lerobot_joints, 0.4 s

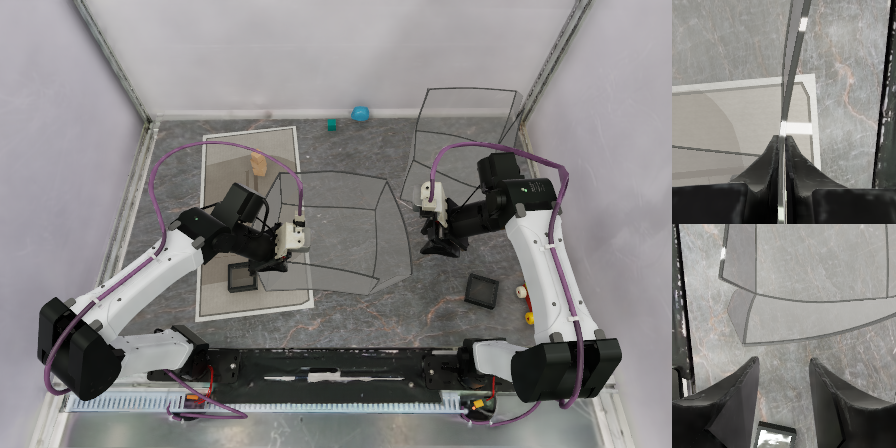R joints 5 72 75 -79 -48 -76, 211 -180 232, 9 76 -65, 100 -7 6, 38. L joints -33 69 56 -49 32 45, 184 104 149, 4 -66 -75, -100 -7 1, 2. Camera -167 -24 966, 49 2 -87, 3 -100 -1
{"right_j1.pos": 5.0, "right_j2.pos": 71.9, "right_j3.pos": 75.3, "right_j4.pos": -79.4, "right_j5.pos": -48.1, "right_j6.pos": -75.6, "right_grip.pos": 44, "left_j1.pos": -33.1, "left_j2.pos": 68.7, "left_j3.pos": 55.6, "left_j4.pos": -49.2, "left_j5.pos": 31.5, "left_j6.pos": 44.8, "left_grip.pos": 3}

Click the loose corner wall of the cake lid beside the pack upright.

{"right_j1.pos": 3.9, "right_j2.pos": 70.5, "right_j3.pos": 70.3, "right_j4.pos": -82.8, "right_j5.pos": -49.7, "right_j6.pos": -80.5, "right_grip.pos": 44, "left_j1.pos": -33.1, "left_j2.pos": 68.7, "left_j3.pos": 55.6, "left_j4.pos": -49.2, "left_j5.pos": 31.5, "left_j6.pos": 44.8, "left_grip.pos": 0}
